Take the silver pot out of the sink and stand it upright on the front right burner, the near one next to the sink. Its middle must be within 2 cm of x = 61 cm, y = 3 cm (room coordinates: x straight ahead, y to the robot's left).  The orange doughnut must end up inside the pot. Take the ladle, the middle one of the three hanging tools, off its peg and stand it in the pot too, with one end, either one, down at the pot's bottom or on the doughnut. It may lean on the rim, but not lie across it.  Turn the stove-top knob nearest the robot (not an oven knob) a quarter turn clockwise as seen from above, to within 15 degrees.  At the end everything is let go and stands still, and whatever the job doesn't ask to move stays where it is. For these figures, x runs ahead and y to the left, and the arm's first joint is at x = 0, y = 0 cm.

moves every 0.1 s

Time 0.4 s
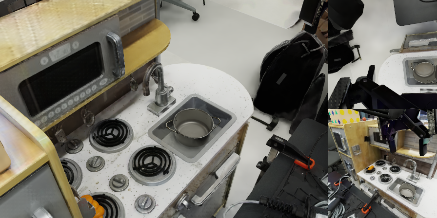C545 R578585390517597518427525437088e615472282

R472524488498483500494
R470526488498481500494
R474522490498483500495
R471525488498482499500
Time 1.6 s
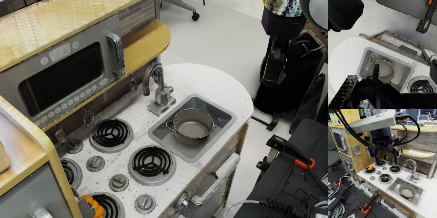C545 R554607379510598518470520407076e605472294

R470526488497482500495
R468528487497480500495
R472524490497483500500
R469526489497482500500
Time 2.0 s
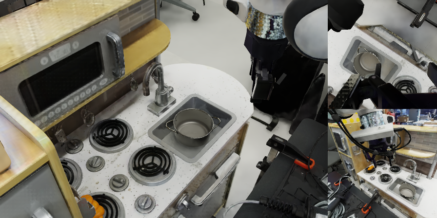C545 R547615375508598517488518402071e599474299

R466527489497481500500
R469523493497483500500
R466525492497482500495
R464527492497481500495
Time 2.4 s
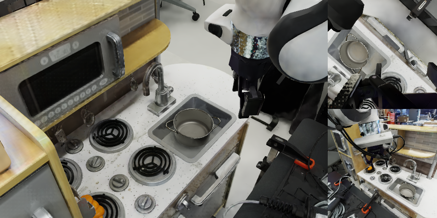C545 R539622371506599515506515401068e593476304

R468523494498483501500
R466526492497482500500
R464528491497481500500
R468524493497483500500
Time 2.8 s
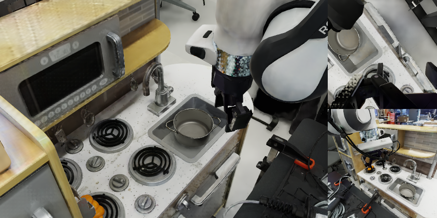C545 R532629368504599513522512403066e587479308

R465527492497482500494
R464529492497481500494
R467525494498483501500
R465527493498482500500
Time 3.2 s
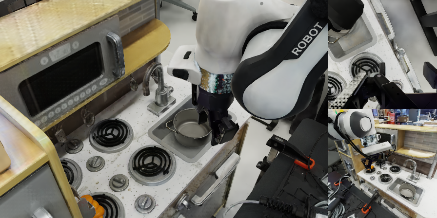C545 R523637363502599510540509409060e580484314

R464529492498480500500
R468524494498482500500
R466527493498481500495
R464529493498480500495
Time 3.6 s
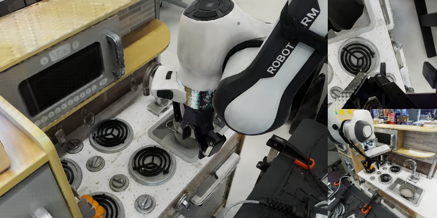C545 R515644359501600507556505417057e574489318

R468525495499482500500
R465528494499481500500
R463530493498479501500
R467526494498482501500
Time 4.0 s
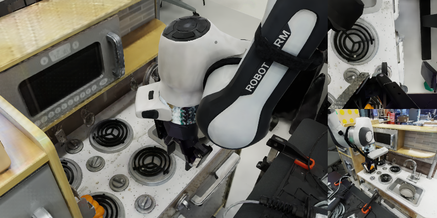C545 R507652356501600505570503429055e568496323

R465528493498481501495
R464530493498480500495
R468526495499482500500
R469526495499483500500
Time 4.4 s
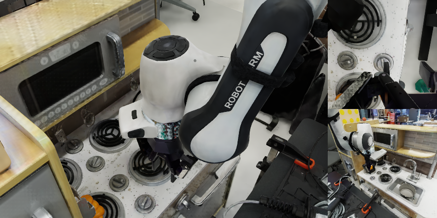C545 R499659352499600502581502442050e563503327

R473523496499484499500
R475521496499486499500
R479517498500488499500
R482514499500490499500
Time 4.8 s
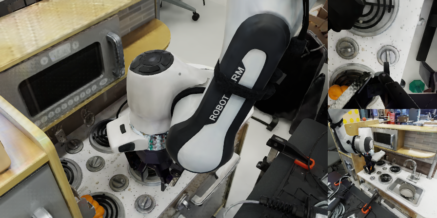C545 R493665350499600500588501452050e560509329

R485511500500491499500
R486509501500492498500
R487508501500493498500
R488508501501493499500
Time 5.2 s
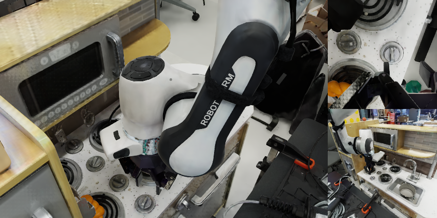C545 R490667349499600499591500458050e558512330

R490506502501494499500
R491506501501495499500
R491506501501495499500
R492504501501495499500
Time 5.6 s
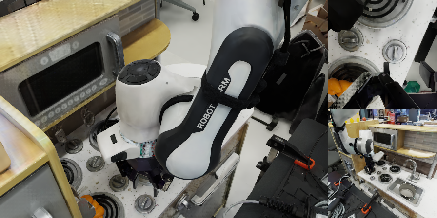C545 R488669348499600499592500461050e557514331

R493503502501496499500
R495502502501497499500
R496501503
R496501503
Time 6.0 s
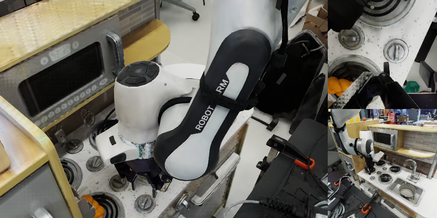C545 R488670348499600499593500463050e557515331

R496500503
R497500502
R498500501
hold
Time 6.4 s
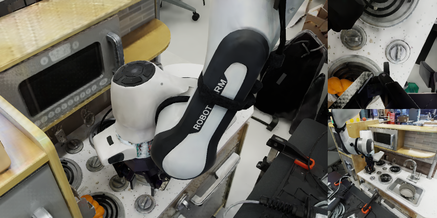C545 R487670349500600500593500464050e556515331

hold
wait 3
R500505501
R500510501500502500500
R500519501500503500500
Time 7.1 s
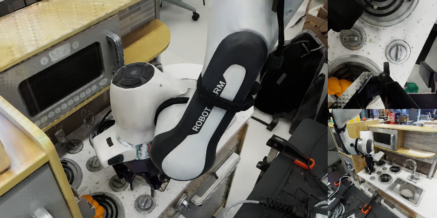C545 R487671349500600499593500464050e556516331

R500524502500504500500
R499525502500505500500
R497520502501505501500
R496517503501504502500
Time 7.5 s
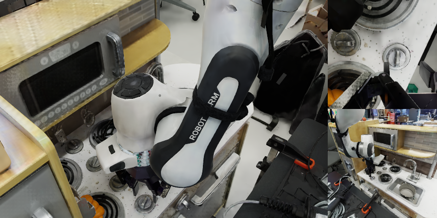C545 R488677348502600499593497462050e554521332

R495513503501504502500
R495512503501504502500
R495511503501504502500
R496510503501504502500
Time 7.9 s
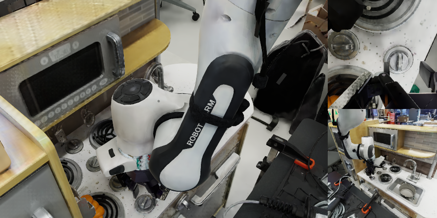C545 R488680349502600498592497461050e553523333

R496510502501504502500
R496510502501504503500
R496507502501503503500
R496505502501503503500
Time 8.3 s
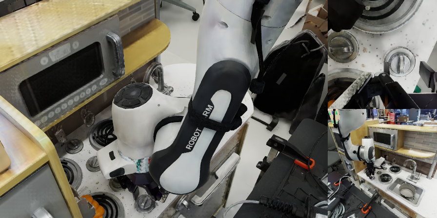C545 R488683349502600498592497460050e552525333

R497503502502503502500
R497501502502503502500
R497500502501502502460
R497500502501502502460
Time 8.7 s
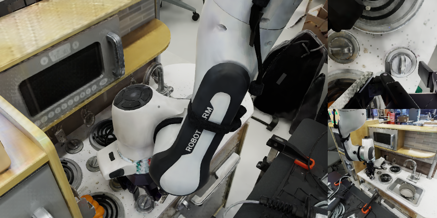C545 R487683349502600499591498459041e551526332

R498500502501502502460
R499501501501501501464
R500501500500501501474
R501500498500500500485
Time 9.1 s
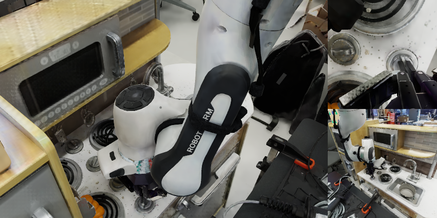C545 R487683349501600500591499458008e551526332

R500499499500500501492
R500499499500500501492
R500499499500500501492
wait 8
R500499499500514501492
R500499499500528501492
R500499499500549501492
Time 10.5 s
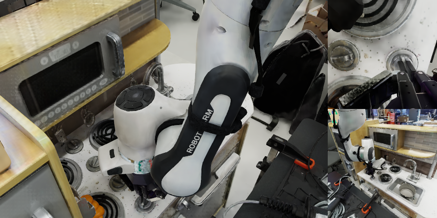C545 R487683349501600500582499443008e550526331

R499499499500563500492
R499499499500573500492
R499499500500577500492
R499499500500577501492
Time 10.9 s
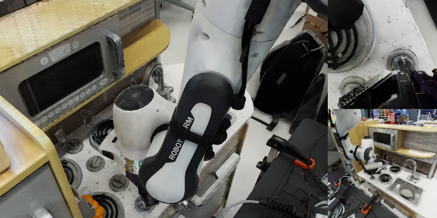C545 R487683349501600499523499403008e546525325

R499499500501575501492
R499499501501564501492
R499499501501553501492
R499499502500534502532
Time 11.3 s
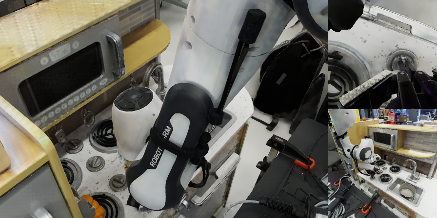C545 R487683349502600500465500406008e543524319

R499499502500519502532
R499499502500509502531
R503500499499505500521
R504501497498503499511
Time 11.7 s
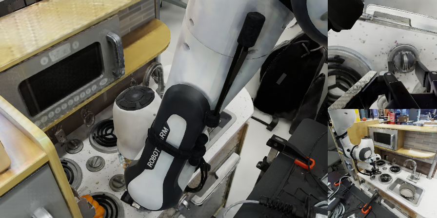C545 R486683350499600501452501413038e543524318

R504501496
R504501496
R504501496
R504501497
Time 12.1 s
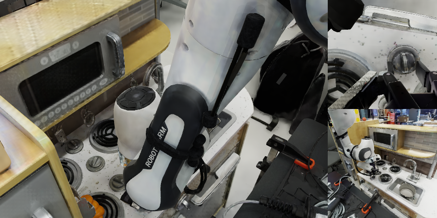C545 R486683350499600501449500414040e542524318

R503500497
R502499498
R501499499
hold
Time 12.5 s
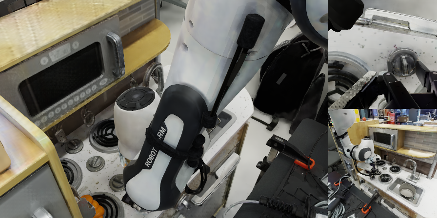C545 R487683349500600500450500414040e542524318

hold
hold
R499498500
R499498500
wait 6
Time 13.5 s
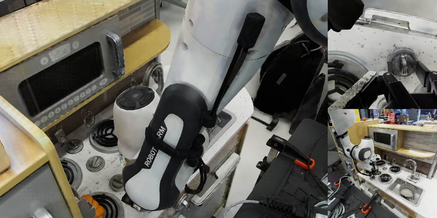C545 R487683349500600500450500413040e542524318

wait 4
R501493500
R501485500
R494471497501501503500
R489460494503502505500
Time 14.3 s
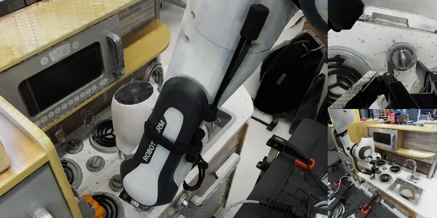C545 R486681350500600500450500413040e543523318

R478464489505505510511
R468473484507507514511
R469485483507507514508
R469494482507507514507
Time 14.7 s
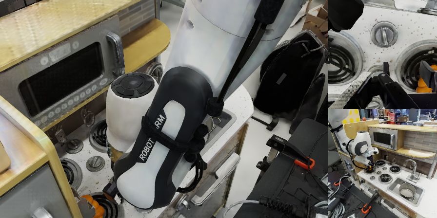C545 R477671348489599504447497415051e544517314

R471497485507508514507
R473499489507507513506
R478502492506506510500
R482504495506505509500
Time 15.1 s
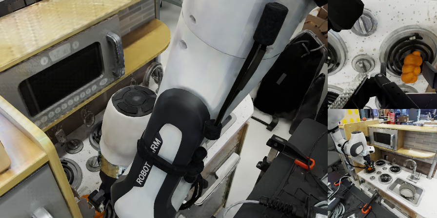C545 R468668342477597510442494419058e542517310

R484504498506505508500
R485504499506504507500
R487504499505504506500
R487504499505503506500
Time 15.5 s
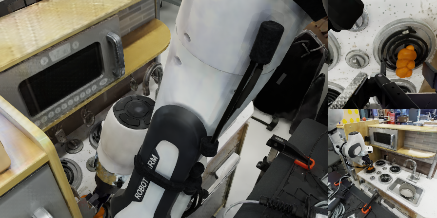C545 R464668341472595513440493420058e540519307

R488504500504503505500
R488504501504503505505
R487504501504503505505
R488505502504503505500
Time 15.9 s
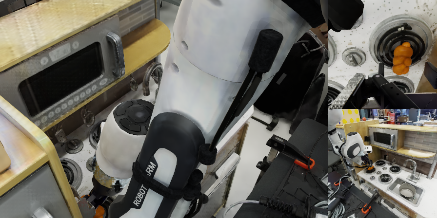C545 R463667341470594514439492421063e540519306

R490505502504502504500
R491506502504502503500
R492506503504501503500
R492506503503501503500
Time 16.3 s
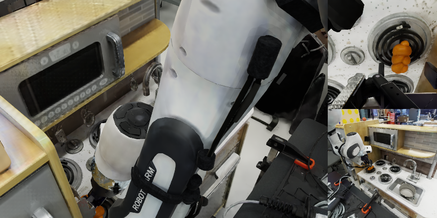C545 R462667340468594516439492421063e539520305

R493506503503501503500
R495506502503501502500
R496505501
R497502500
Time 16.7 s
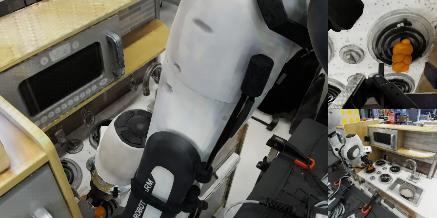C545 R460669341467592518438493422063e538522304

hold
R500498501
R501498502
R502498501
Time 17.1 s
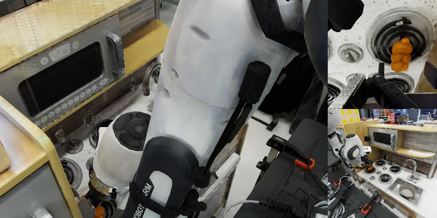C545 R460669341466592519438494422063e537523303

R502499500
R502499499
R502499499
R502499499
R502499499
R502499499
R502499499
R502499499
R502499499
R502499498
R502499498
R501499498
R501498499
R501498499
R501498500
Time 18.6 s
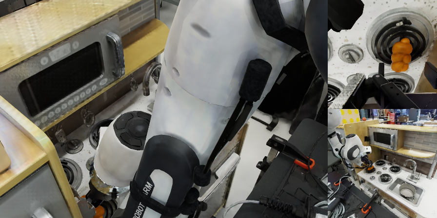C545 R460669341466592519438493422063e537523303

hold
hold
hold
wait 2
R498506500
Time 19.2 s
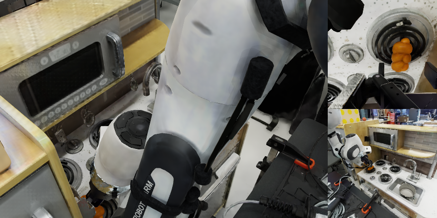C545 R460669341466592519438493422063e538522303

R495510501
R491518503500499500500
R487524505
R484528506500498501500
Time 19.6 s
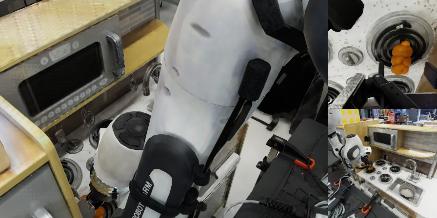C545 R460670341467593518438493422063e537523304

R484526507
R484525507
R485522506
R485521505
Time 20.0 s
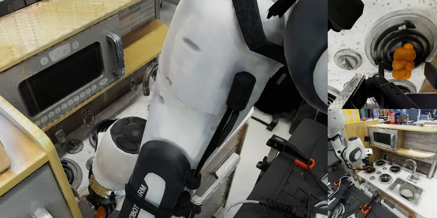C545 R458675342467593517438493422063e536528305

R485520504
R486519504
R487518505501498501500
R487518505
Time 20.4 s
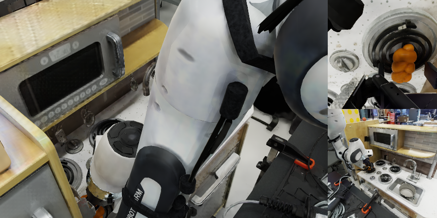C545 R457677342467593517439493421063e535531306

R489516504
R490514504
R491512503
R491511503
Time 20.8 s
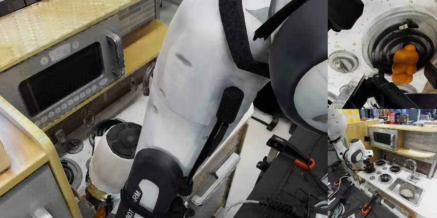C545 R456679343467593517439493421063e535532306

R492510502501498501460
R492510502501498501460
R494509502501499501460
R495507502500500500460
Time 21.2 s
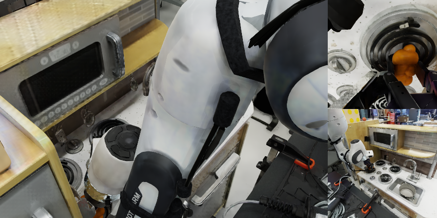C545 R455680343466593517440493420037e534534306

R497504501500500500461
R499504501500501500463
R502504500500501500464
R503504499500501499464
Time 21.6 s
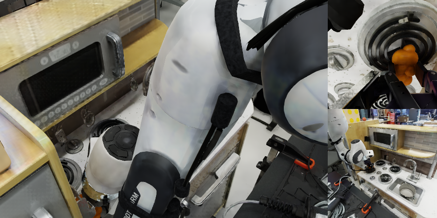C545 R453680343466592517441493420035e534535307

R504504499
R504504499
R504504499
R504504499
R504504499
R504504499
R504504499
R504504499
R504504499
R504504499
R504504499
R504504499
R506497498
R509490496
R518476498
R527462500
R535462512499500499490
R540465523499499499490
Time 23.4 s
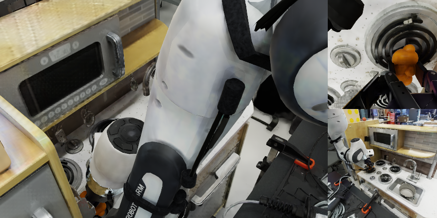C545 R456677344466593517441493420035e535531307

R543473531498499498490
R544480535
R543484533499498498490
R540486530499497499490
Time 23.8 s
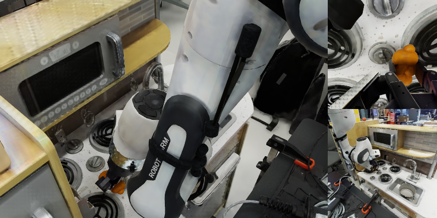C545 R468675358469594516440493420035e542526320

R530486517499497499490
R528485517499497499490
R529485519499497499490
R532485523499497499490
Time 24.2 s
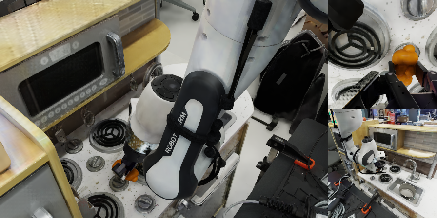C545 R475675366469594515441493419035e547526327

R528486517499497499490
R530486520498497498490
R531487521498497497490
R533487524498497497490
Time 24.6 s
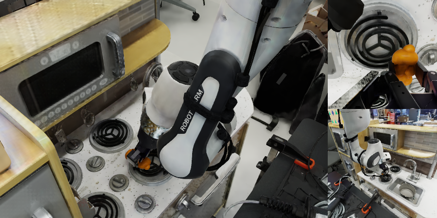C545 R483675376469594513442492419035e555526336

R526487517499497498490
R527487519499497498490
R527488520498496498490
R530489524498496497490
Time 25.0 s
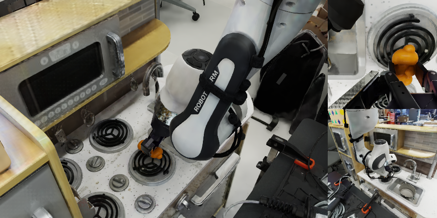C545 R491675384471595511443492418035e562525342

R523488520499497498490
R524488523499497498490
R524489523499497498490
R526490526499496498490
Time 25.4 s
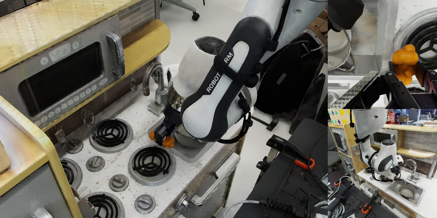C545 R499675393472595510444492417035e570525348

R520491520499497498490
R522492522499497498490
R522494524499497498490
R524495527498496498490
